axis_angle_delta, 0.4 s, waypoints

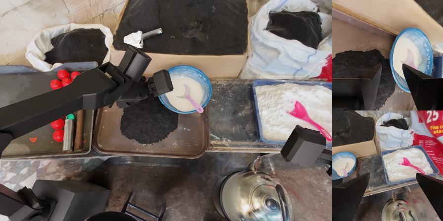R 353 -302 270, 75 4 -66, 4 -100 -1, 85. L 438 95 96, 51 -26 -82, 34 -81 47, 40. Camera 176 -31 628, 36 11 -92, 29 -96 0

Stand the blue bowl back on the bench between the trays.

right gripper: 8.6
left position: 3.0 -1.4 -4.6; rotation: 0.38 -0.92 0.11 0.9; gripper: 2.5
